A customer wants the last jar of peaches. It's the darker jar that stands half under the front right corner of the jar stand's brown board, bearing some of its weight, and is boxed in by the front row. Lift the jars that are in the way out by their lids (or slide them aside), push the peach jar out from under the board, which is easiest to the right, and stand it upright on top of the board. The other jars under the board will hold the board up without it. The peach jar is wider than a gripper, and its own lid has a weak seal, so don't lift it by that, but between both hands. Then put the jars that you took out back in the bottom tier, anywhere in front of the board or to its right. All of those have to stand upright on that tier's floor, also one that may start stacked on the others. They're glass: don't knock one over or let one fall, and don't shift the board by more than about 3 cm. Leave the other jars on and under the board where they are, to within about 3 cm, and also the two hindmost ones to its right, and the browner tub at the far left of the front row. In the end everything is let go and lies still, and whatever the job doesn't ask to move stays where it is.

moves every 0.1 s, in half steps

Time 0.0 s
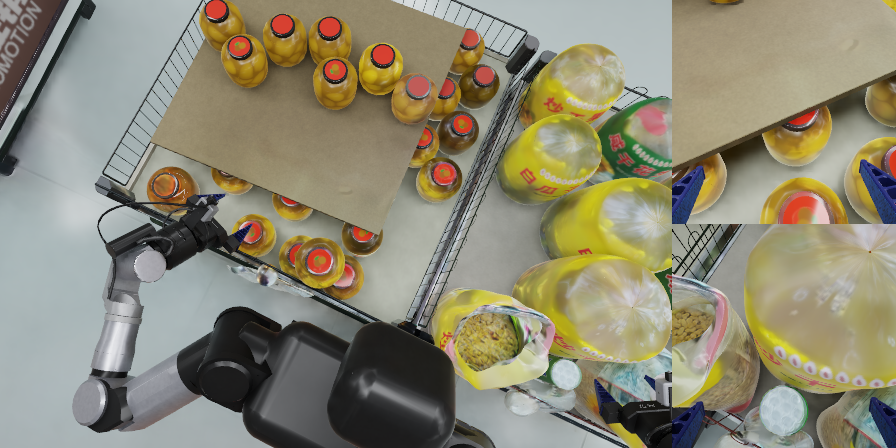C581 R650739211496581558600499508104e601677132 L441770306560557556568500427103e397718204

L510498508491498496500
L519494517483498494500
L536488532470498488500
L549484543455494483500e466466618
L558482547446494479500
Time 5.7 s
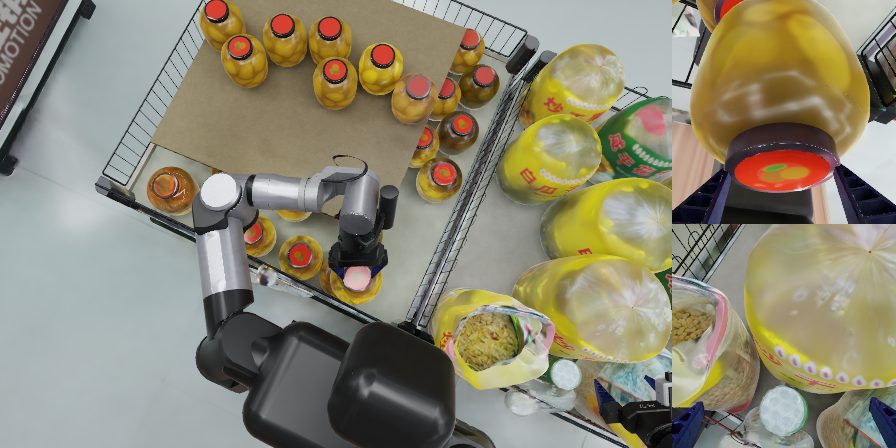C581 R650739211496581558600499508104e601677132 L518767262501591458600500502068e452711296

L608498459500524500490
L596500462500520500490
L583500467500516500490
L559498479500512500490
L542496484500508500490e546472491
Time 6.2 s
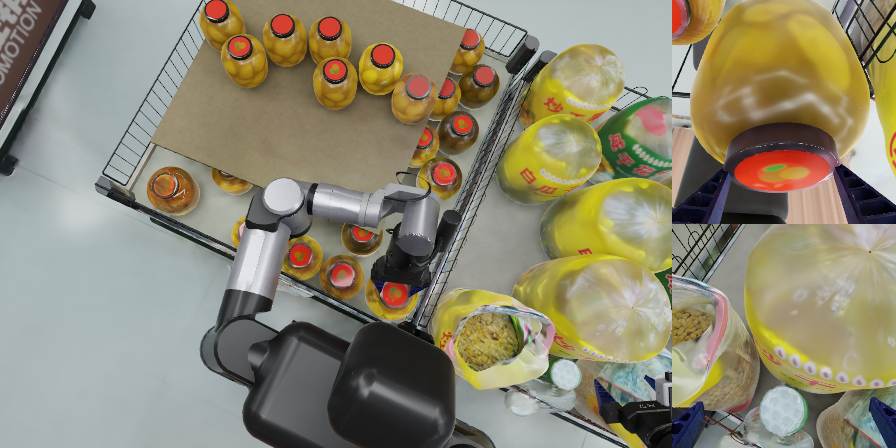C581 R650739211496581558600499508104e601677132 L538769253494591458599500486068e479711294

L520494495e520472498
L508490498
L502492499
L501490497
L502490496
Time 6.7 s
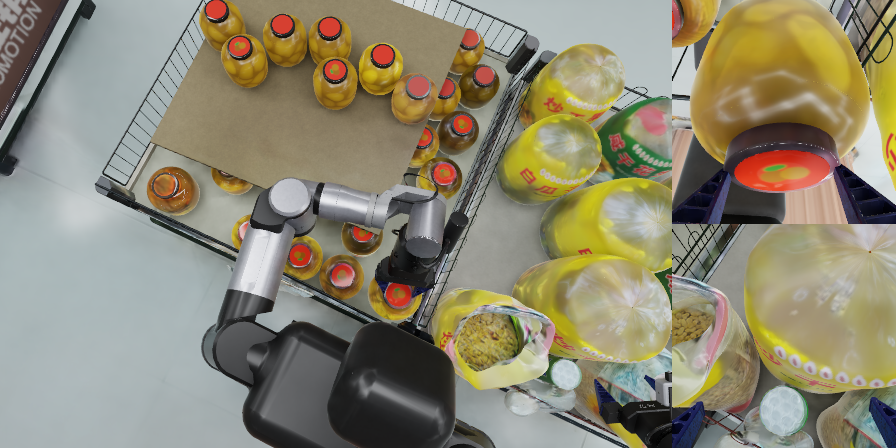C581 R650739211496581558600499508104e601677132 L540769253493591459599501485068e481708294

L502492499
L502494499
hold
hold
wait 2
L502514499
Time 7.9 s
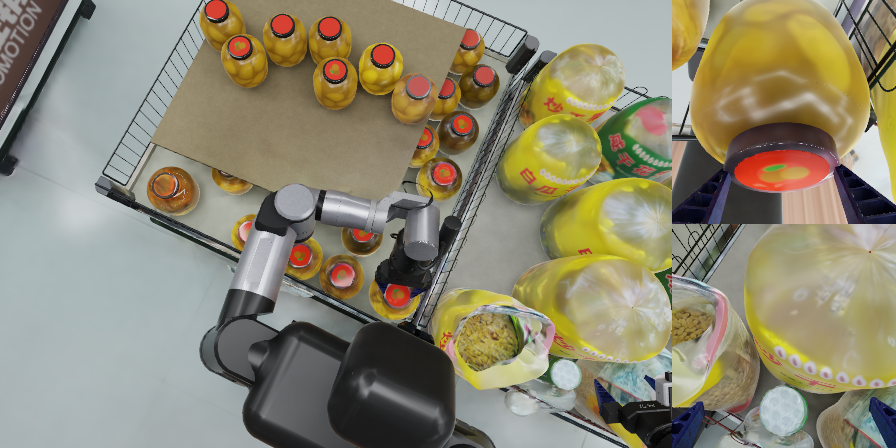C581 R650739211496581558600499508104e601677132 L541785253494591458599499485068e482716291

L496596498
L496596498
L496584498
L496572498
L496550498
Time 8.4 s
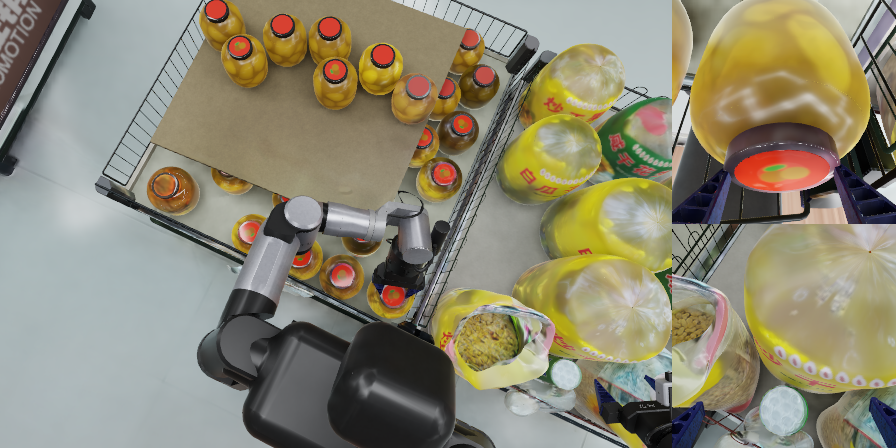C581 R650739211496581558600499508104e601677132 L541805253494591458599500485068e483725287

L496534498
L498526497
L498526497
L496518498500500500527
L497508499500500500527
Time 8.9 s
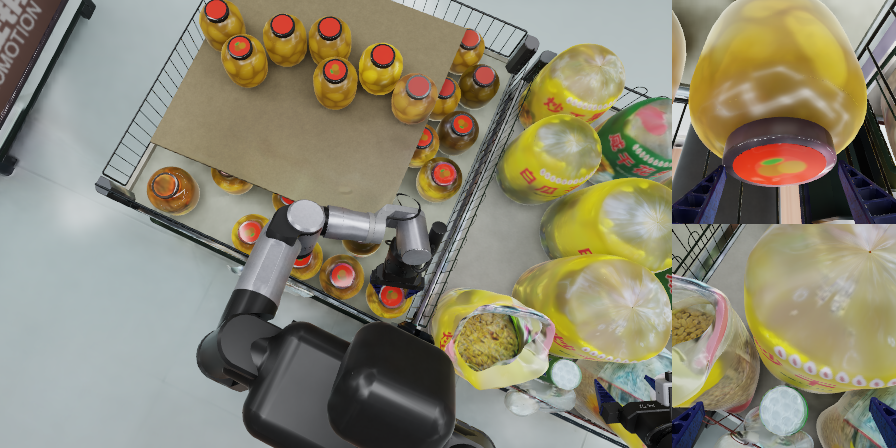C581 R650739211496581558600499508104e601677132 L541809252495590458599499486084e483728286

L496506500500500500519
L494508501
L494508501
L493508500
L496508500
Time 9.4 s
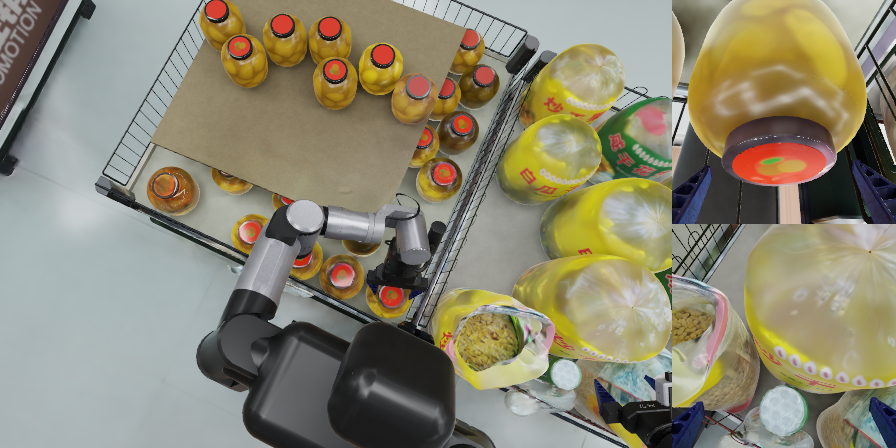C581 R650739211496581558600499508104e601677132 L541809252495590457599499486094e483728286

L497506502
L498504501
hold
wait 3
R485502509507496503500 L500482500
R471502517515490505500 L500464500
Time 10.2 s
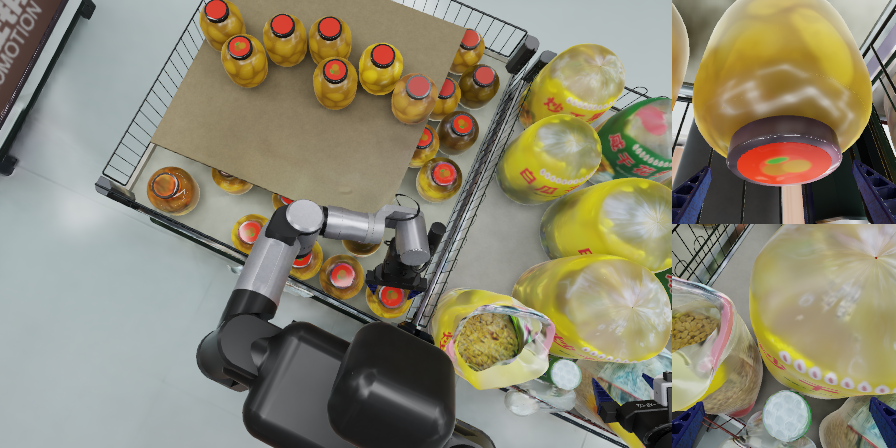C581 R649739211495580559600499510104e601677132 L540809252494590458599500486094e483728286

R443504536529480510500 L497446507
R420506550539474514500 L492438510
R402510558546470519500 L484450516501500486493
R393508566553466519500 L477466520500500472493
R391508572554466521500 L448478538498498454480
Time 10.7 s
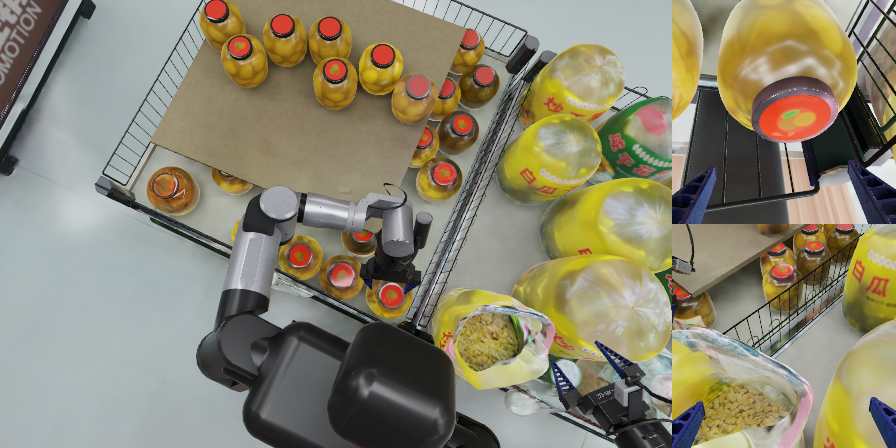C581 R625740227465547581592503538104e600693128 L536797257509590458598484487084e467722292

R392506576553464522500 L428478555498496438483
R397504582537466515500 L415486560502496445477
R404504585522470510500 L421490551506496452485e332498448
R406500593510470506500 L416500562528492469475e358474445
R410500595504472502500 L405510571550488487482
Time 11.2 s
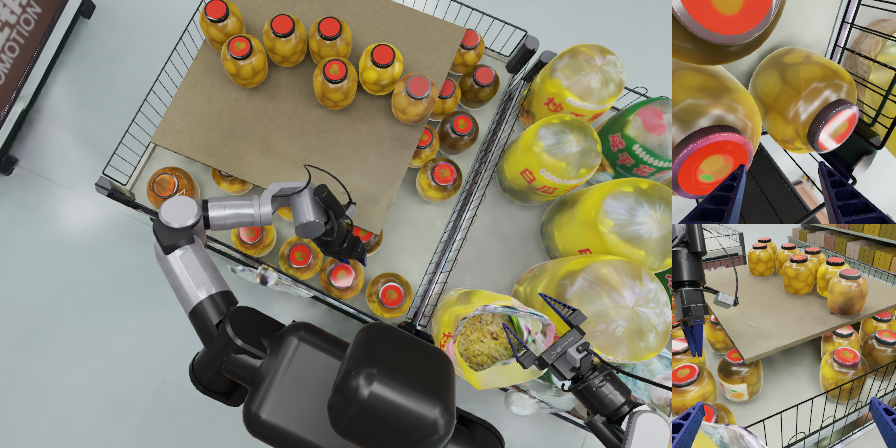C581 R599741249438522576578500563104e610707140 L514796276546585474584449483045e422718284

R412506594501472502500 L405510571558490489472
R412518592502470503500 L401514568558490489480
R415540583496474493500 L404516562553490492477
R417560575489480481500 L414514551547492493486
R418574558485482474500 L437512535534494494486e458488446
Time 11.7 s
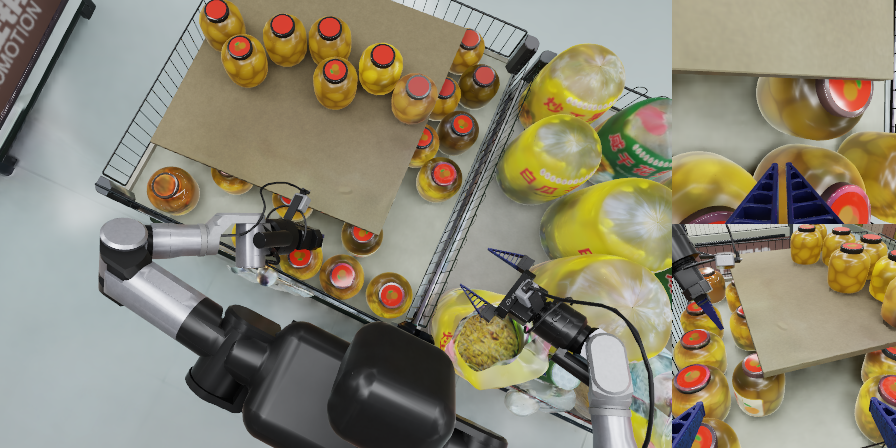C581 R578752271426532559562499578104e623711164 L492800295554581522582455465004e402703270

R421586547483484471500 L457508521521496497493e471502455
R423594539483486471500 L480504510508496498500
R423596534484488472500 L497500502
R425598531484488472500 L502498503
R425598531484486472500
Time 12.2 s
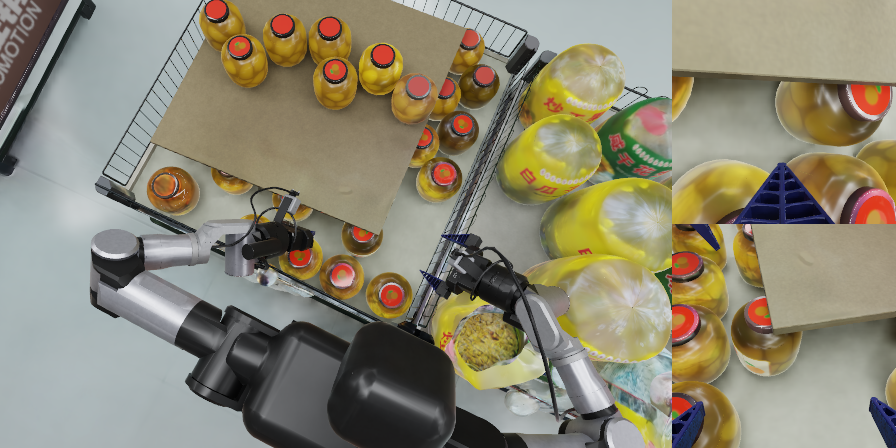C581 R559778281433560544553497585104e623717188 L487801296555579528582456464000e398703264

R428598531483486471500 L501498502
R428600531483486471500
R431600532483488471500
R432602531483488471500
R440594529484490472500
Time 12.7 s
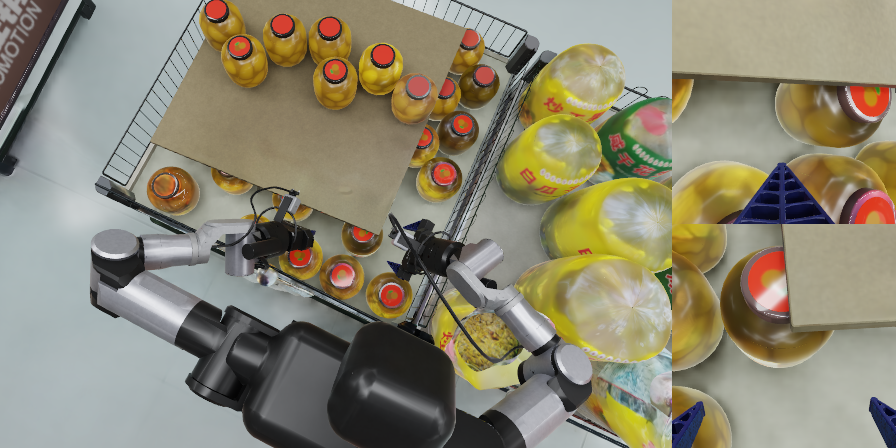C581 R541805289448582526542498591104e609728216 L488800297555579528582456464000e398703264

R448586526485492474500
R463560520490494483500
R478540513493496488500
R495520508496498493500
R498506504
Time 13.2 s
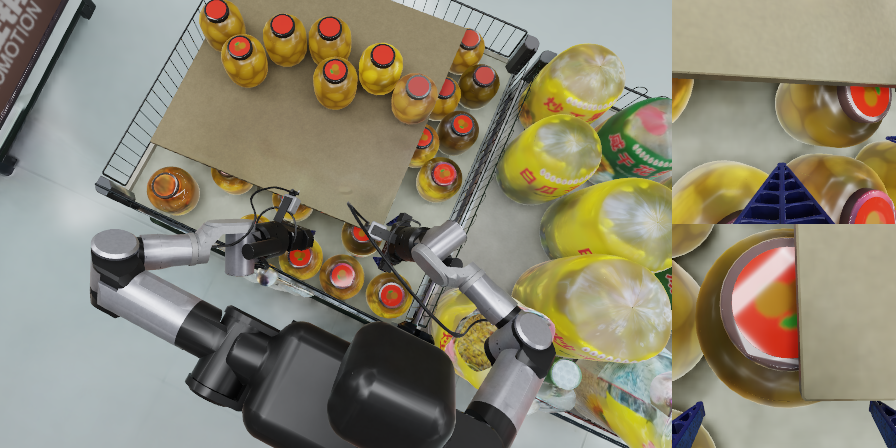C581 R533817292457589518538500592104e595732229 L488800297555579528582456464000e398703264

hold
hold
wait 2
R500502500 L510512506
R498504501 L520524509
R498508501502498503500 L534548517
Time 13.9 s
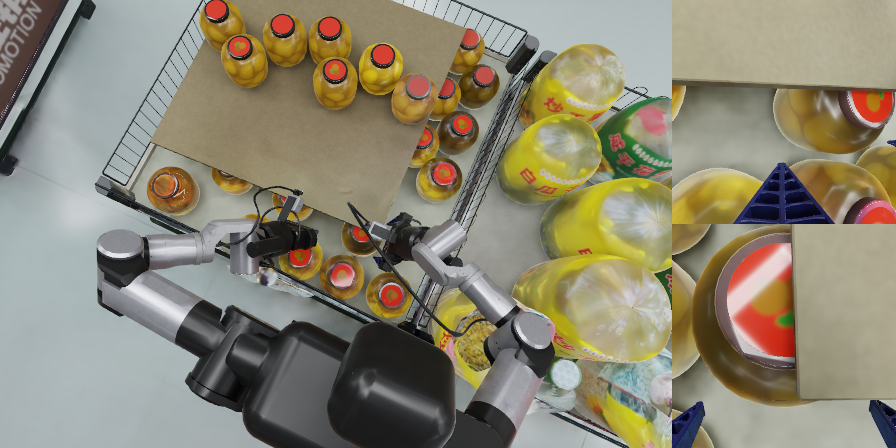C581 R533817292458589517538500592104e595732229 L490803297555579528582456464000e399707265

R497512502503498505500 L547566524
R500516500501500506500 L548576525
R497514502501498506500 L542578524
R497516502 L533574520e540576497
R497516502501498506500 L529566518e538566494
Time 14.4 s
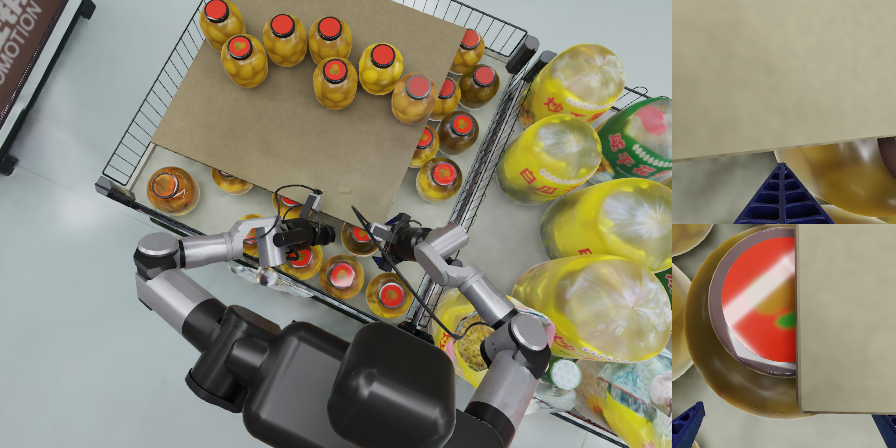C581 R532821293453586518535500594104e594735227 L502823303555579528582456464000e410730267

R497516502501498506500 L522542513
R499516503502500503500 L517522506
R494510501503498505500 L517512501
R496510500 L517510497
R497508502499500503500 L514500496
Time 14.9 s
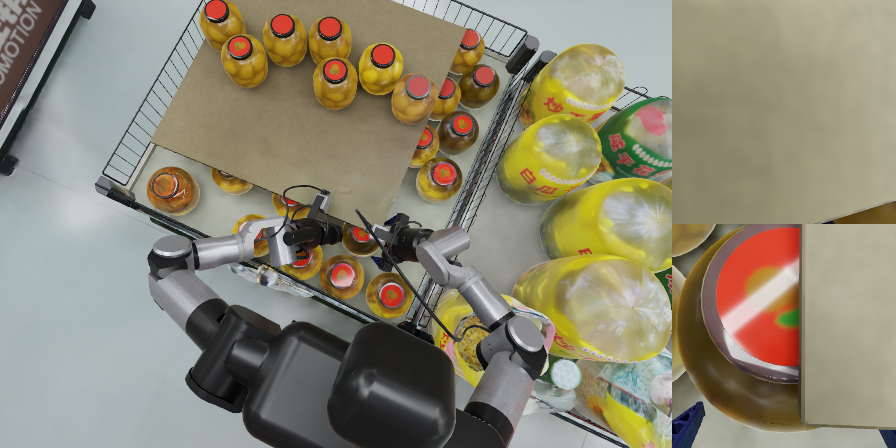C581 R531824294449584518534500594104e593737226 L506828304555579528582456464000e414737266

R495504503 L511494496
R497504502 L514488496
R496502500 L517488497
R497502502 L519488496
R497502502 L523490496
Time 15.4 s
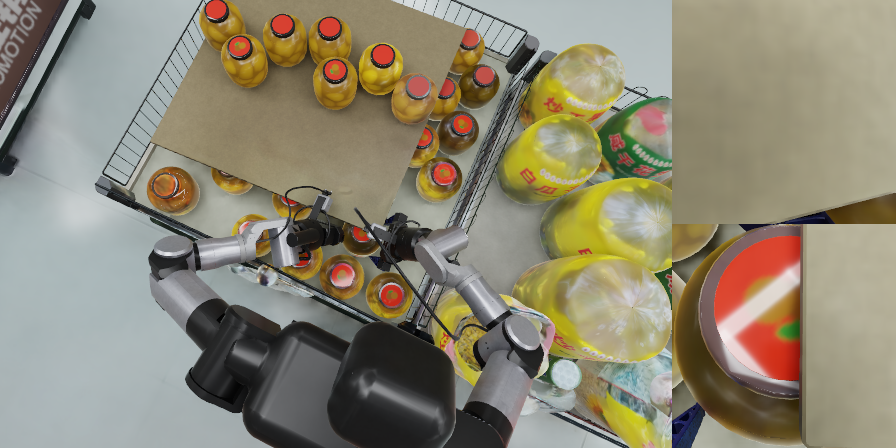C581 R530824294449584518534501594104e591738227 L507827303553580528584458465000e415737266

R497502502 L525490495
R498502504 L528488493
R498502504 L519490496
R497500502 L520490495
R500500500 L523490496
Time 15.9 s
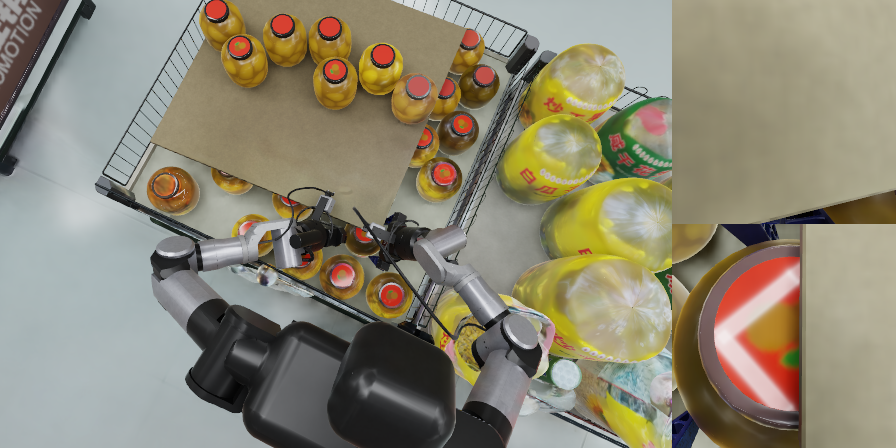C581 R529825294449584518534500594104e591738227 L509827303553580528584458465000e416738266

R502500499501498497500 L526490494
R505500497501496497500 L528488493503502493500
R507500496498496497500 L528488493503502493500
R506500494498496497500 L527488491500502493500
R504500495498496497500 L527488491500500493500
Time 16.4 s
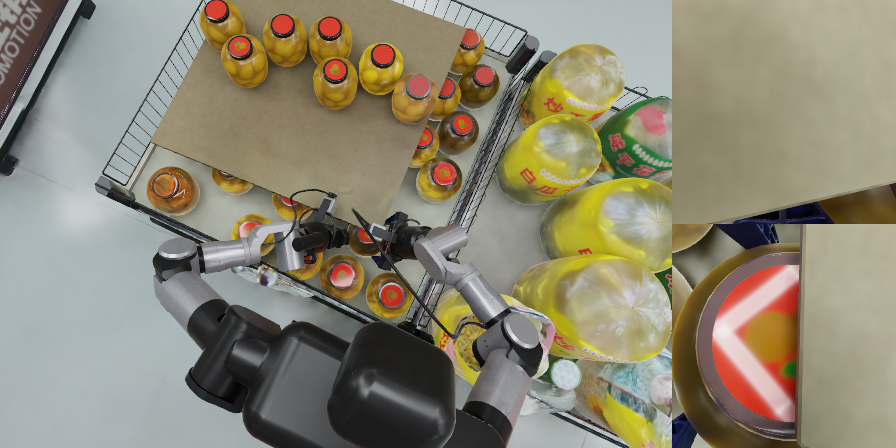C581 R531824294451585517532500595104e591737228 L511826302553579530583457464000e417740265

R504500495498496497500 L524488493
R506502494498496497500 L525488492
R505502492498496497500 L526488494501502495500
R508502493497496495500 L530486492503502493500e506516487
R508502493497494495500 L528486493503500493500e506516487
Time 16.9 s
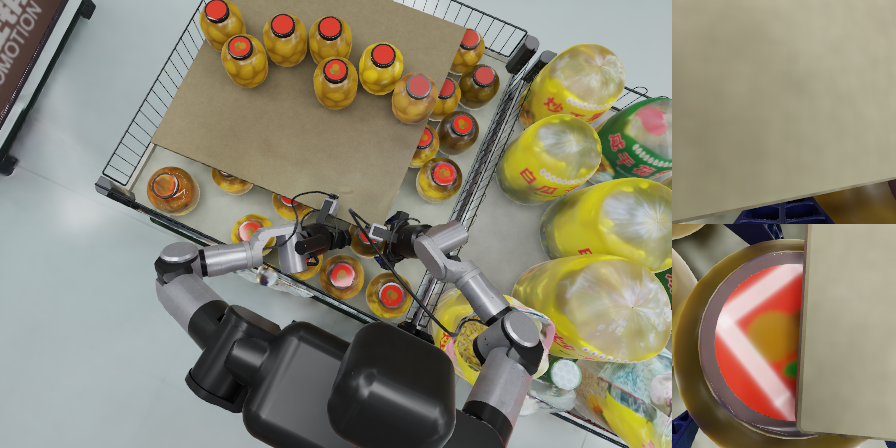C581 R533824294453587514529500596104e591736229 L512826302553579531583458464000e417742263

R505504492500494496500 L530486492500500493500
R505504492498496497500 L530486492500502493500
R505502492498496497500 L529486494502502492500
R505502492497496495500 L527488495503502493500
R505502492498494497500 L519492496
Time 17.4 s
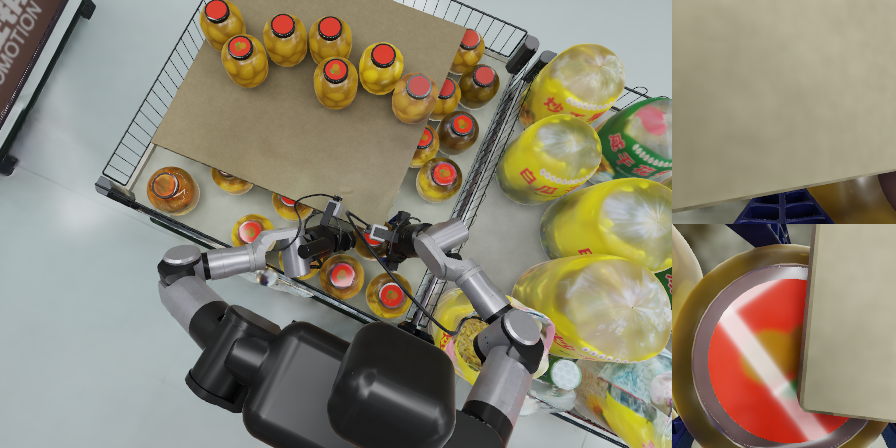C581 R536824293456589512525500597104e590735230 L516825301555577533582456464000e418744262

R505502492498494497500 L520492495502500496500
R506502494497496495500 L520490495
R506502494499496494500 L524490493
R509502495499494494500 L527488491500500493500
R510502494497496495500 L530488492502500492500e510518485
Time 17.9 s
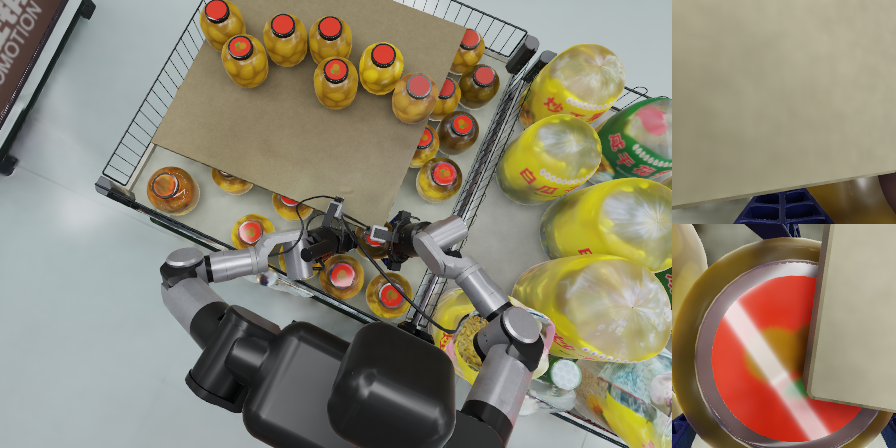C581 R538824292460591509521500598104e590734231 L518825300555576535583456464000e420746260

R510502494497498495500 L530488492502500492500
R506502494 L522490494
R506502494500500496500 L522490494
R510502494499500494500 L526488494502500496500
R512502493498498492500 L530488492503500493500
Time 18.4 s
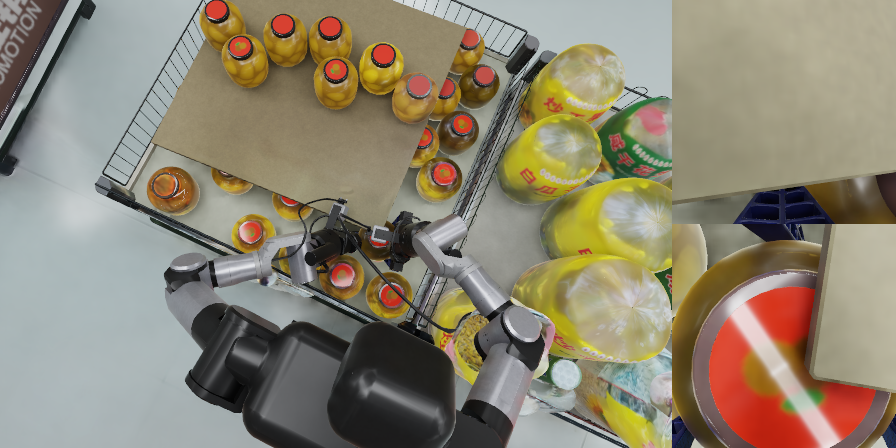C581 R540824292464593508520500598104e590733232 L520825300555575537583457465000e421749258

R514502492498500492500 L533486490502502492500
R512502493499500494500 L531486489502502492500
R512502493499498494500 L532486491503500493500
R512502493499500494500 L533486490501500495500
R512502493498500492500 L532486488500500493500
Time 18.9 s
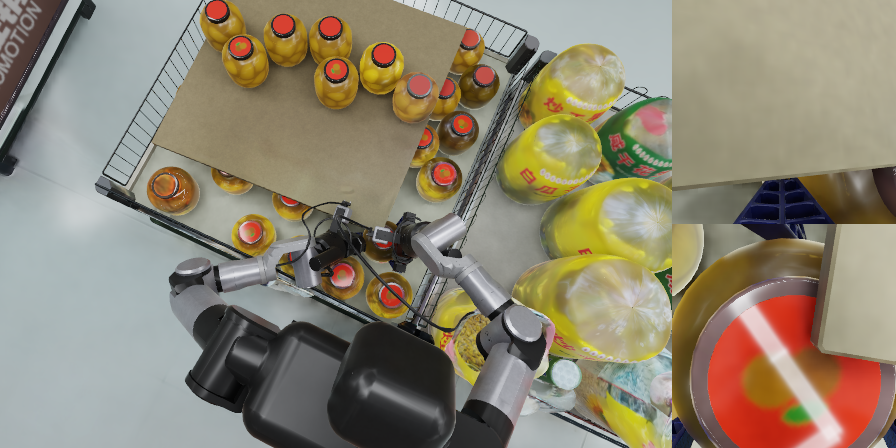C581 R543824291470595507521499598104e591732232 L523824299555573539583456465000e424752255

R512502493496498493500 L532484491502502492500
R512502493 L532486491503502493500
R513502495499500498500 L533486490503500493500
R515502494 L533486490502500492500
R514502492 L532486491502500492500
